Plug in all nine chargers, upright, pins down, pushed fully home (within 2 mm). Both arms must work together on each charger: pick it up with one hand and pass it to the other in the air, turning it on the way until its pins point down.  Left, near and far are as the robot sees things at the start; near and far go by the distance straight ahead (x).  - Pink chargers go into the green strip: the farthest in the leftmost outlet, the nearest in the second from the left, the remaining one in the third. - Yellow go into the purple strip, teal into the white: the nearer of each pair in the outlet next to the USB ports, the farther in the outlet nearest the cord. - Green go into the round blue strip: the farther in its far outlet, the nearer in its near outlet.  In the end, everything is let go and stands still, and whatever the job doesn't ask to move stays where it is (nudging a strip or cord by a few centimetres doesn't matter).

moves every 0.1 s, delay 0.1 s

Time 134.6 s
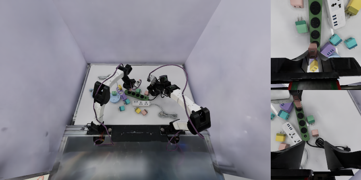C559 R534697374442565550556487582063 L488714384541590487464503407026

L499502499
L500501498
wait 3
L500502499
L500504500499500500490
L500506500498500501490
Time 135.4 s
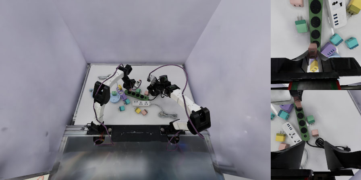C559 R534697374442565550556487582063 L488715384541590486464502407026

L500507500
L500507500498500501490
L501505501
L500505500498500501490
L500506500
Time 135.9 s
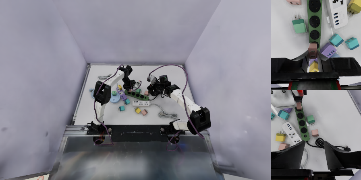C559 R534697374442565550556487582063 L488719384539591484464499407026

L500506500
L500505500498500501490
L500508499
L500510499497500501490
L500500500500500500490
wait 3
L500504500
L499508499
L499512499499500501490
L498513497
L498516496497500502490
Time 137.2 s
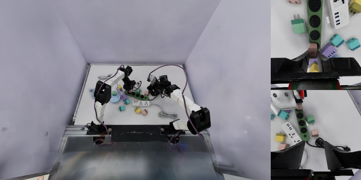C559 R534697374443565550557487581063 L488720384539591484464499407026

L497519496496500503490
L496522495495500503490
L496522495495500503490
L495525493494500504490
L494528492493500505490
L494529491493500505490
L493532490492500505490
L492534489491500506490
L491537488491500507490
L490539487490500507490
L491539487490500507490
L490539487490500507490
L490539487490500507490
L490539487490500507490
L491539487490500507490
L490539487490500507490
L490539487490500507490
L490539487490500507490
L490539487490500507490
L490539487490500507490
L494525491493500505490
L497511496497500502490
L500497500500500500490
L500498501
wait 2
L500499501500500500527
L500499501500500500527
